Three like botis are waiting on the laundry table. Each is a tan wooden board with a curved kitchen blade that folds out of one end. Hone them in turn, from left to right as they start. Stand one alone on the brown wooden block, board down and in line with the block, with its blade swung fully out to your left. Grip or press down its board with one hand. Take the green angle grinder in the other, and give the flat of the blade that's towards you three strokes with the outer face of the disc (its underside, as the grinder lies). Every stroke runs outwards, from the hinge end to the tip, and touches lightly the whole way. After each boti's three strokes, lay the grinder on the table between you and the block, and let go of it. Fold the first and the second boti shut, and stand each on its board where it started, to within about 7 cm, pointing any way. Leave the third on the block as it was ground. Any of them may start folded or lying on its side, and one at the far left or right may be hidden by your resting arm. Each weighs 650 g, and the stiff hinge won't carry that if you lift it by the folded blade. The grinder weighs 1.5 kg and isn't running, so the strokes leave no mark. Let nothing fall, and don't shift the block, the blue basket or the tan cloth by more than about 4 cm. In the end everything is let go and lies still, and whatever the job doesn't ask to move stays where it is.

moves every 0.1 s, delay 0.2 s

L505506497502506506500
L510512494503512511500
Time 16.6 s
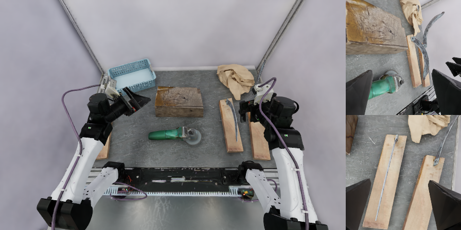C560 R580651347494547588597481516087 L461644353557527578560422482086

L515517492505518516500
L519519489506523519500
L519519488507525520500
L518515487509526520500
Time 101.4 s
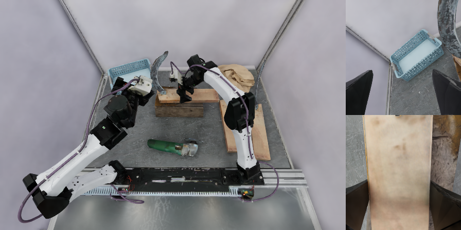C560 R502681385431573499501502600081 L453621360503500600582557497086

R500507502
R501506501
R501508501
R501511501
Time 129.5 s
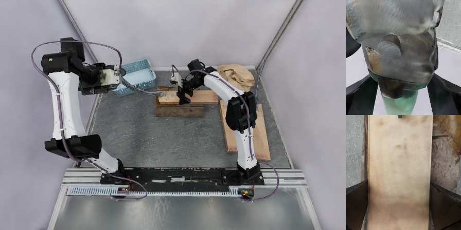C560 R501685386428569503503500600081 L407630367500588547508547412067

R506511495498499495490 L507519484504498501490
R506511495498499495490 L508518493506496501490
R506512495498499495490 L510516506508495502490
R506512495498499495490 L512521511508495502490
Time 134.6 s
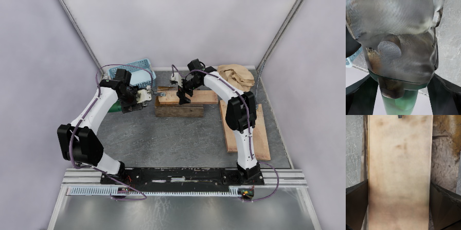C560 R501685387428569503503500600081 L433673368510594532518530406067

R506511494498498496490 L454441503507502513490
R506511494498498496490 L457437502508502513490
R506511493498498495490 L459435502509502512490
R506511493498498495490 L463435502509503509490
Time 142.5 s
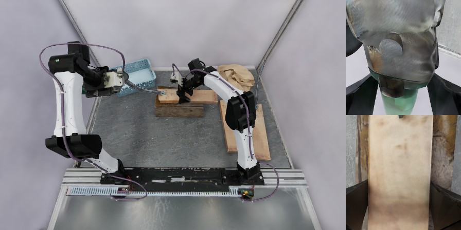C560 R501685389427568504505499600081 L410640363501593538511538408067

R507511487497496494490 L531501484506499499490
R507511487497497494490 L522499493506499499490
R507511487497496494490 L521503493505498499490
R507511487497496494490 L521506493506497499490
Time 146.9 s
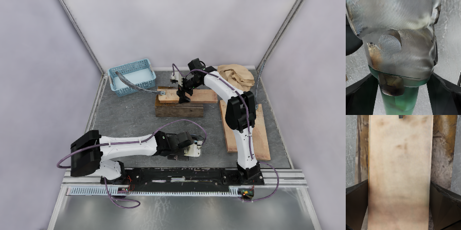C560 R501685389427568504504498600081 L498697315534590527492532406067

R507511488497498494490 L493501508507497504490
R507511487497498494490 L492499510507496504490
R506511488497498494490 L492499510507496504490
R507511488497498494490 L492499510506497504490
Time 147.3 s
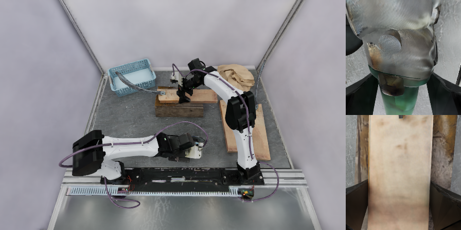C560 R501685389427568504504498600081 L499698314534590527491532406067

R507511488497498494490 L492498511506497504490
R507511488497498494490 L492498510506497504490
R507511487497498494490 L493498509505497503490
R507510488497498494490 L494499507504498503490
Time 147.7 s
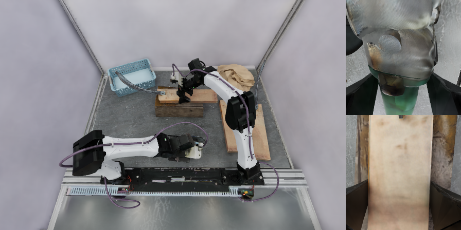C560 R501685389427568504504498600081 L498698316532590530492534406067

R507511488497498494490 L495499504503499502490
R507511487497498494490 L496500502
R507511487497498494490 L497500501
R507511488497498494490 L497501500
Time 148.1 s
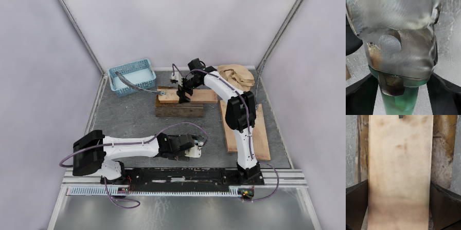C560 R501685389427568504504498600081 L498698317531589534493537407067

R507511487497498494490 L498501499
R507511487496498494490 L498501500
R507511487496498494490 L498500500
R507511488497498494490
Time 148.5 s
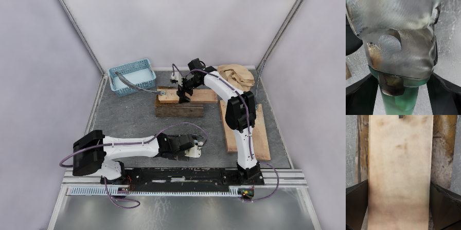C560 R501685389427568504504498600081 L497698317530589534493537407067

R507511487497498494490
R507511487496498494490 L499506499498501500490
R507511487496498494490 L499513499497502499490
R507511487496498494490 L500518499496502498490
R507511488496498494490 L503521499495503496490
R507511488496498494490 L507517499495503495490
R507511487496498494490 L511514499495503494490
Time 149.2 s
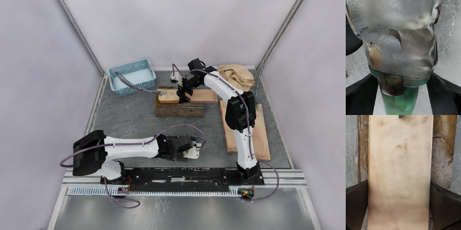C560 R501685389427568504504498600081 L494702317528590533492536407067

R507511487496498494490 L504517492493503498490
R507511487496498494490 L495521486490503502490
R507511487496498494490 L485527480487503507520
R507511487496498494490 L476533474483503511521
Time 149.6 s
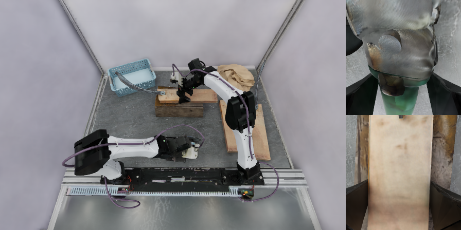C560 R501685389427568504504498600081 L494705317529590532492535407067

R507511487496498494490 L471527473485504511520
R507511487496498494490 L463522470486504512500
R507511487496498494490 L462510471491506509500
R507511487496498494490 L464498474496507505500
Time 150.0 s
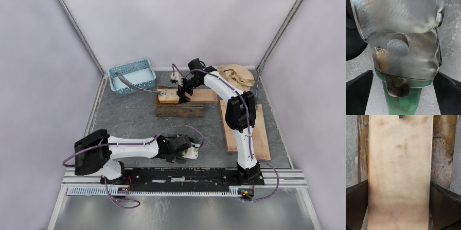C560 R501685389427568504504498600081 L495705318531589533491537408086

R507511487496498494490 L469493478498507503500
R507511487496498494490 L474496480499507504500
R507511487496498494490 L479499485499505504500
R507511487496498494490 L482501487500505505500
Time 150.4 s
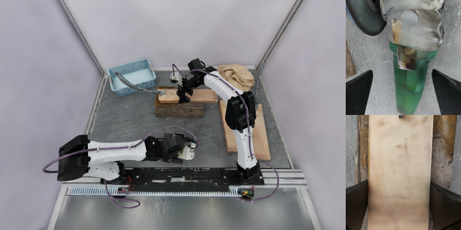C560 R501685389427568504503498600081 L492691318543580542494549413087

R507511487496498494490 L482515483495505508500
R507511487496498494490 L483526480492506510500
R507511487496499494490 L483536479488505512500
R507511487496498494490 L484539478487506513500
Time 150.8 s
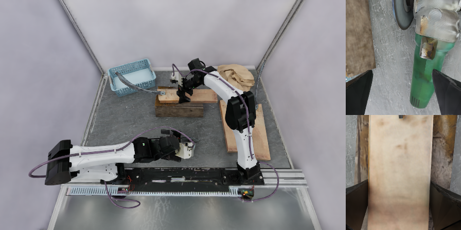C560 R501685389427568504503498600081 L492684320547573550497558419087

R507511487496499494490 L485540477486506513500
R507511487496499494490 L485540476486506513500
R507511487496499494490 L486538477486505512500
R507511487496499494490 L489530479487505510500
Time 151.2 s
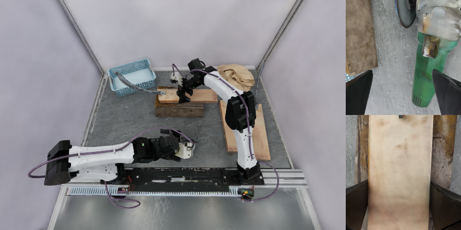C560 R501685389427568504503498600081 L490687320544576549494557418087

R507511487496499494490 L493519483490504505500
R507511487496499494490 L497509488492502502500
R507511487496499495490 L500505492495501500500
R507511487496499495490 L501501495497500499500
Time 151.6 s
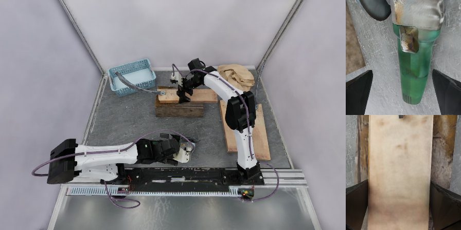C560 R501685389427568504503497600081 L487693316539582542487550414087

R507511487496499495490 L502499498
R507511488496499494490 L502498500
R507511487496499494490 L501498501
R507511487496499494490 L501497502
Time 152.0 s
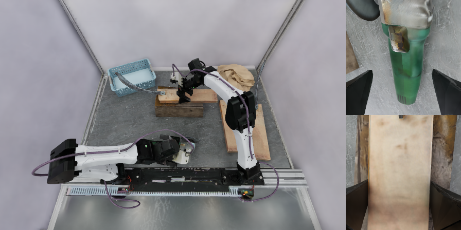C560 R501685389427568504503497600081 L487694314539583539486547413087

R507511487496499494490 L501497502
R507511488496499495490 L501497502
R507511487496499495490 L501498502
R507511487496499494490 L501497502
R507511487496499494490 L501498502
R507511487495499494490 L501498502
R507511488495499495490 L492485507501494493500
R507511487495499495490 L483473512501488488500
R507511487495499494490 L476462517502484482500
R507511488495499495490 L471462520502481481500
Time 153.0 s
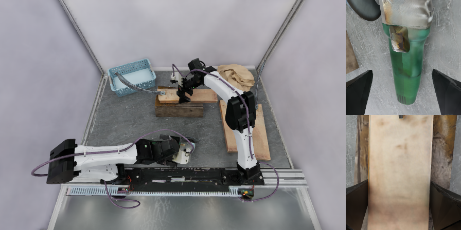C560 R501685389427568504503497600081 L486688316545579542495549413087

R507511487495499495490 L470471520501481483500
R507511487495499495490 L471480519500482485500
R507511487495499494490 L473485521500482485500
R507511487495499494490 L477485522501483483500
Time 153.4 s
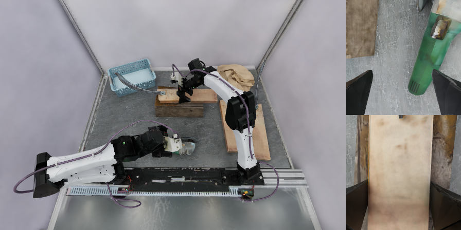C560 R501685389427568504503497600081 L479675323552567554521551416087

R507511487495499495490 L481485525502483481500
R507511487495499495490 L486482528503484479500
R507511487495499495490 L488481533505484478500
R507511487495499495490 L490479535506484478500
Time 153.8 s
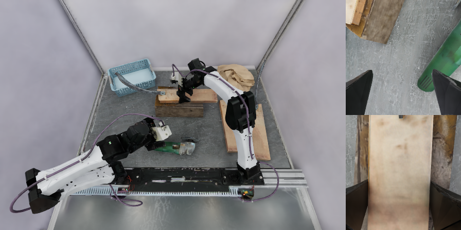C560 R501685389427568504503497600081 L470670331550557566545548424087

R507511487495499495490 L488479536507484477500
R507511487495499495490 L487479537508484477500
R507511487495499494490 L484478537508484477500
R507511487495499495490 L482478537509485477500
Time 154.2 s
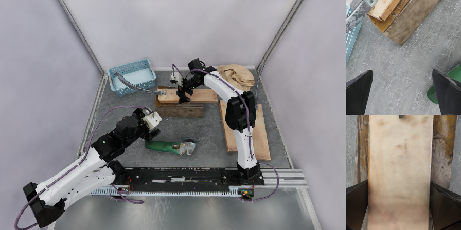C560 R501685389427568504503497600081 L464665341544545577567540438087

R507511487495499495490 L481475536510485476500
R507511487495499495490 L479475535510485476500
R507511487495499495490 L478475534510485476500
R507511487495499495490 L477475535510485476500
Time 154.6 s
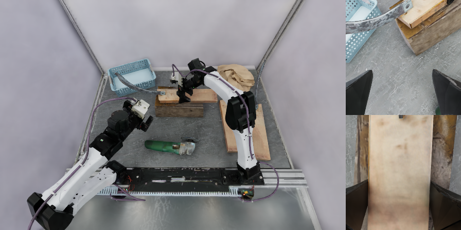C560 R501685389427568504503497600081 L455660352535532588585529456087

R507511487495499495490 L475475535510486476500
R507511487495499495490 L475474534510486476500
R507511487495499494490 L485479525509491481500
R507511487495499495490 L486475526510492481500
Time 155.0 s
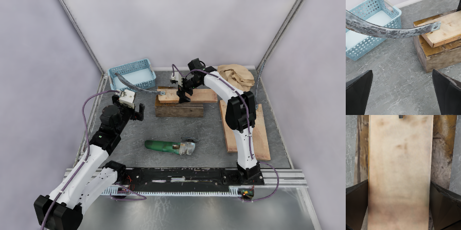C560 R501685389427568504503496600081 L446655361523521595596512475087

R507511487495499495490 L485470529512492481500
R507511487495499495490 L485472525511493484500
R507511487495499495490 L484467527513492484500
R507511487495499495490 L486464527514493485500
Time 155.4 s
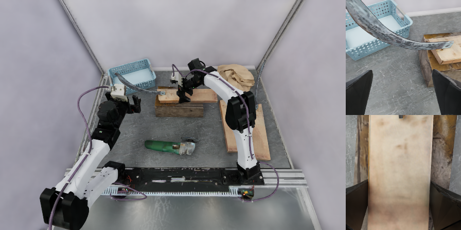C560 R501685389427568504503496600081 L440654369514516598599497486087

R507511487495499494490 L484459529515493485500
R507511487495499494490 L486464524513494488500
R507511487495499495490 L488470520511495491500
R507511487495499495490 L490474517510496493500
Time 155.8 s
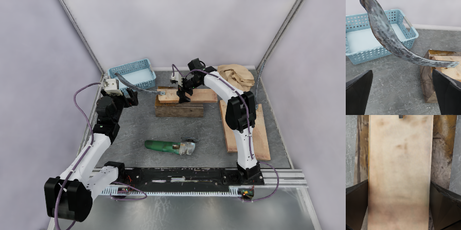C560 R501685389427568504503496600081 L436650376508509599599484494087

R507511487495499495490 L488477518508496494500
R507511487495499495490 L488479517508496495500
R507511487495499495490 L489479515507496496500
R507511487495500495490 L490480514507497497500
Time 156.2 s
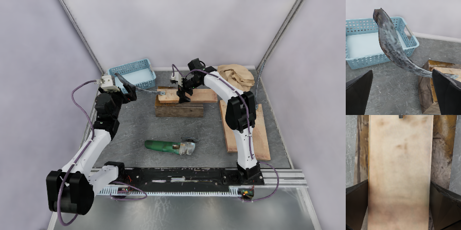C560 R501685389427568504503496600081 L434649379505508600598479497087

R507511487495500495490 L490480513507497497500
R507511487495500495490 L489481514507496497500
R507511487494499495490 L491482512507497497500
R507511487494500495490 L493482510507497498500
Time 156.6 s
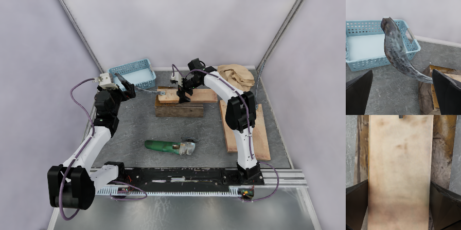C560 R501685389427568504502496600081 L433648381503507600597477499087

R507511487494500495490 L493482507507498499500
R507511487494500495490 L494481506507498500500
R507511487494500495490 L494482506506498500500
R507511487494500495490 L494483506506499500500
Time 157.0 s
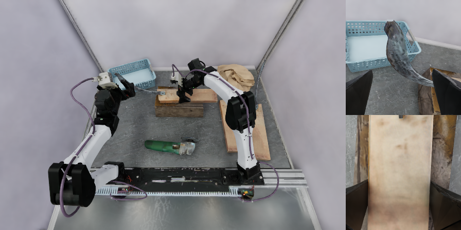C560 R501685389427568504502496600081 L433648382502506600597475499087

R507511487494500495490 L495485505505499500500
R507511487494500495490 L497490503504499500500
R507511487494500495490 L500496502
R507511487494500495490
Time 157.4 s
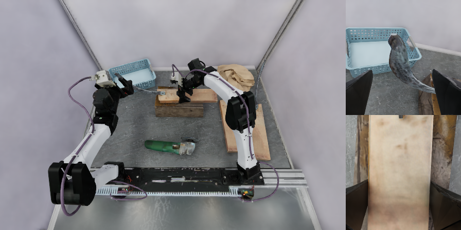C560 R501685389427568505502496600081 L431644384500501600597475500087

R507511487494500495490 L501502500
R507511487494500494490 L501502500
R507511487494500495490
R507511487494500495490
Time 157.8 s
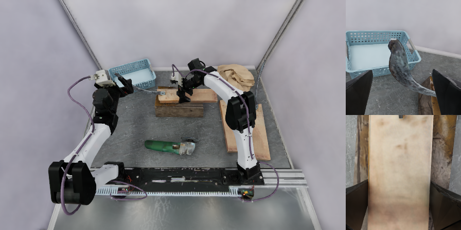C560 R501684389427568505502496600081 L431644384500500600597475500087

R507511487494500495490
R507511487494500495490
R507511487494500495490
R507511487494500495490
R507511487494500495490 L501502511498501500500
R507511487494500495490 L500504523498502500500
R507511487494500495490 L503503531
R507511487494500495490 L504502532
R507511487494500495490 L513495520
R507511487494500495490 L521487510
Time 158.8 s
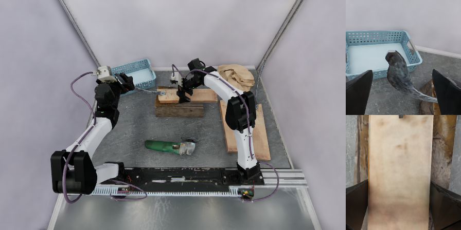C560 R501684389427568505502496600081 L431646392500505600597475501087

R507511487494500495490 L530476503503501507500
R507511487494500495490 L534469501502500515500
R507511487494500495490 L531467501500499522493
R507511487494500495490 L535464500500501526493
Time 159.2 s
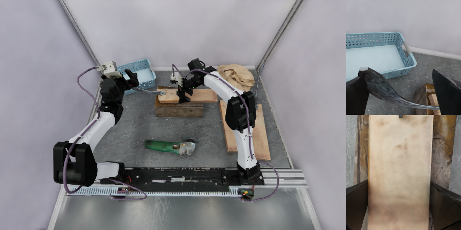C560 R501684389427568505502496600081 L438642395500503600598479501087

R507511487494500495490 L539465500500503527487
R507511487494500495490 L541470500499504528492
R507511487494500495490 L542477500498503529487
R507511487494500495490 L544482501497503530492
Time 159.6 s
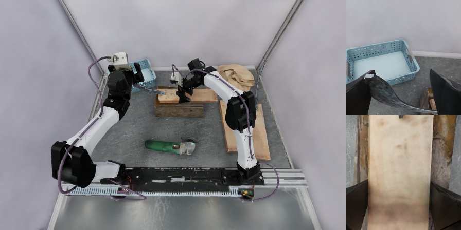C560 R501684389427568505502496600081 L447631395498501600600501502074

R507511487494500495490 L545486500497503531487
R507511487494500495490 L547490500496503531492
R507511487494500495490 L547494500495503531487
R507511487494500495490 L549497501495503531492
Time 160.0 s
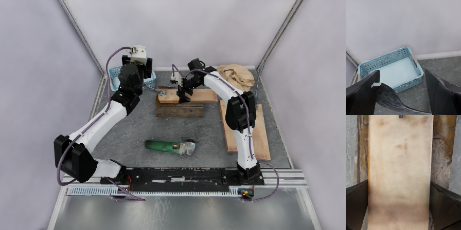C560 R501684389427568505502496600081 L461622395498499600596529503059

R507511487494500495490 L550502501495503532494
R507511487494500495490 L552508500494502532500
R507511487494500495490 L539511499494502525500
R507511487494500495490 L539514500494502525500
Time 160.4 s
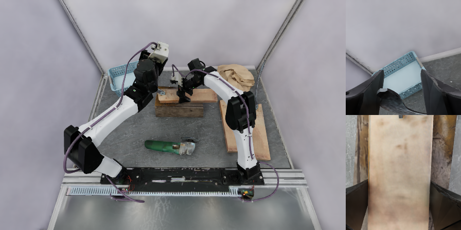C560 R501684389427568505502496600081 L473618395498498600587550503053

R507511487494500495490 L540516500494502526500
R507511487494500495490 L535516500495502522500
R507511487494500495490 L528516499495504517500
R507512487494500495490 L515516499495503511500
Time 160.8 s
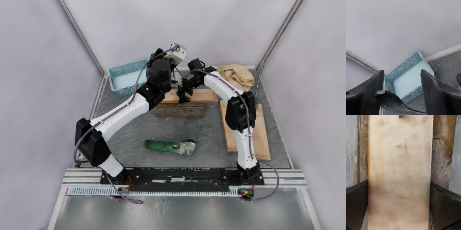C560 R501684389427568505502496600081 L483618395497499600576565503053

R507511487494500495490 L506513491495502508500
R507511487494500495490 L504510482496502507500
R507511487494500495490 L502509475496503505500
R507511487494500495490 L500509470496503504500
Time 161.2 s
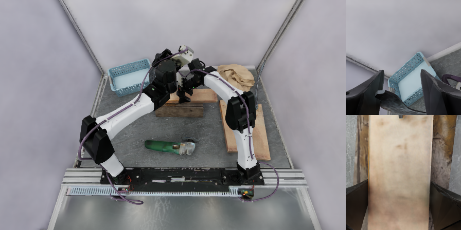C560 R501684389427568505502495600081 L485618394498499600572569502053

R507511487494500495490 L498508470496502503500
R507511487494500495490 L496508475496501502500
R507511487494500495490 L494509480496500502500
R507511487494500495490 L493509483496500502500
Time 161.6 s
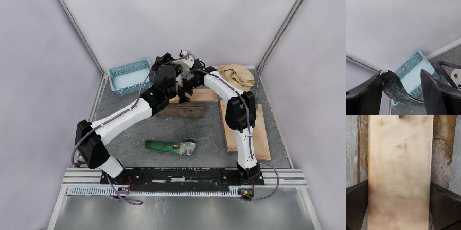C560 R501684389427568505502495600081 L486618387501499600572570500053

R507511487494500495490 L493509484497500501500
R507512487494500495490 L494508484497500501500
R507512487494500495490 L495508483497500501500
R507511487494500495490 L495507485497500501500
